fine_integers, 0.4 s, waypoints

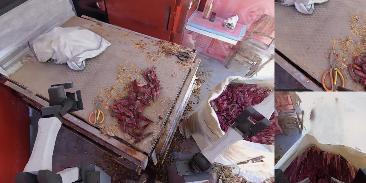R 289 -822 256, 37 -74 -56, -90 -44 -1, 44. L 337 306 215, 72 -1 -69, 0 -100 2, 73. Camera -127 -5 971, 57 -4 -82, -10 -99 -3
28891,-82249,25573,20352,-12853,10977,4356,33718,30617,21517,28767,157,12255,7278

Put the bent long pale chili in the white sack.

28964,-82369,25192,20427,-12910,10878,4488,33716,30627,21503,28784,161,12232,7277
